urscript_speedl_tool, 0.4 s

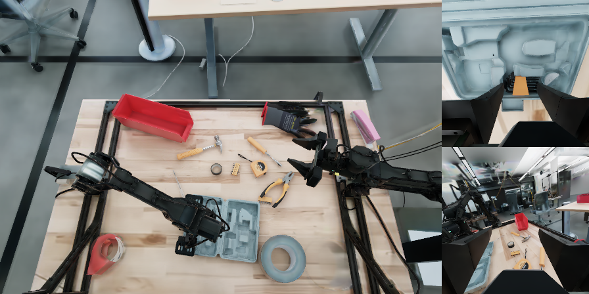R 214 805 371, -94 -5 33, 31 25 92, 80. L -117 986 169, -2 100 2, -13 2 -99, 60. Camera 1014, -1 90 43, 100 2 0

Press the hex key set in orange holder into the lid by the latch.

speedl(in_tool([0.000, 0.000, 0.000, 0.00, 0.00, 0.00]), a=5) # right
rq_move(0) # right
speedl(in_tool([0.001, 0.004, -0.003, -0.01, 0.01, 0.00]), a=5) # left
rq_move(17) # left
